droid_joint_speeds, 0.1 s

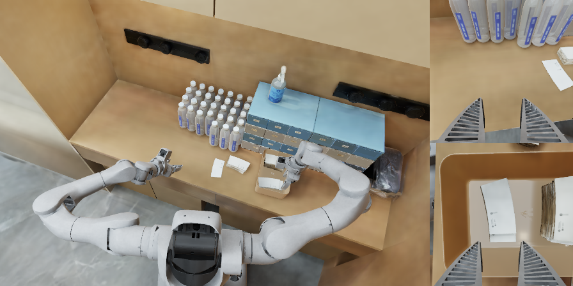R joints 74 -67 -155 -100 34 -27 49, 445 -408 60, 1 7 -100, 97 -23 -1, 67. L joints 15 85 52 -139 -103 37 38, 484 177 113, 56 -25 -79, -41 -91 0, 66. Camera -166 -39 1351, 54 1 -84, 6 -100 3

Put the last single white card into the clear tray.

[0.46, -0.11, -0.10, -0.14, -0.02, -0.20, 0.29, 0.43, 0.00, 0.00, 0.00, 0.00, 0.00, 0.00, 0.00, 0.44]
